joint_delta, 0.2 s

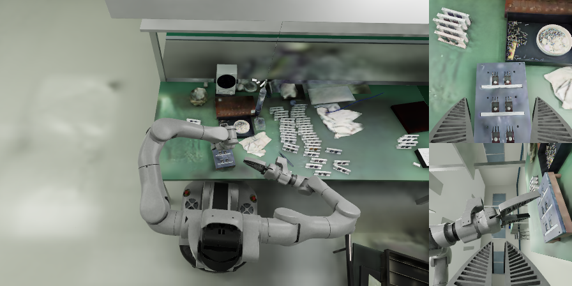R joints -49 -79 -76 -92 124 -41 60, 421 -122 182, 31 95 9, 2 9 -100, 20. L joints -22 18 122 -103 -174 -11 63, 538 11 91, 33 8 -94, 24 -97 0, 118. Camera -188 24 1378, 51 2 -86, 8 -100 2

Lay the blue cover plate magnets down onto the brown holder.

R500500500500500500500501 L444539499459490547501502
